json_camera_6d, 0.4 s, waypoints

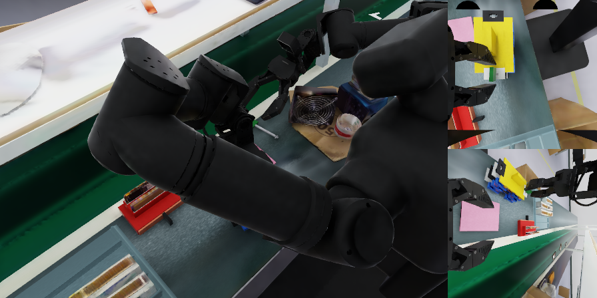R 86 -110 1017, -61 79 6, -68 -56 47, 75. L 23 114 864, 4 71 71, -89 35 -30, 44. Camera 862, 0 -64 -77
{"right": {"position": [0.086, -0.110, 1.017], "rotation": [-0.407, -0.249, -0.879, -0.679, -0.562, 0.473], "gripper": 0.075}, "left": {"position": [0.023, 0.114, 0.864], "rotation": [0.457, 0.616, -0.642, -0.889, 0.346, -0.301], "gripper": 0.044}}

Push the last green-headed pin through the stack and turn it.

{"right": {"position": [0.094, -0.108, 1.037], "rotation": [-0.494, -0.275, -0.825, -0.581, -0.602, 0.548], "gripper": 0.074}, "left": {"position": [0.022, 0.088, 0.836], "rotation": [0.458, 0.617, -0.640, -0.888, 0.349, -0.299], "gripper": 0.045}}
